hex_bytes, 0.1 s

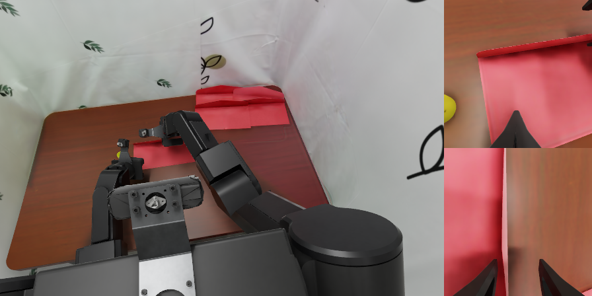R -196 777 556, -32 86 39, -15 -45 88, 39. L -294 804 461, 15 65 74, 99 -12 -9, 0. Camera 818, 0 84 54, 100 0 0

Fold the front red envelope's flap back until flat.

80685C8257828047D7993800800800800800800FFF
